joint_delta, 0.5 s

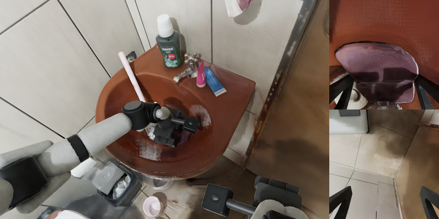R joints -55 73 -73 -140 -7 58 -58, 317 -193 82, 3 -2 -100, 100 -3 3, 89. L joints -33 14 -41 -60 -30 20 -65, 519 89 -118, -3 -23 -97, -100 0 3, 79. Camera 262 -112 559, 43 35 -83, 35 -92 -20

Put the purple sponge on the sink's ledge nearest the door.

L496456532539516580485499
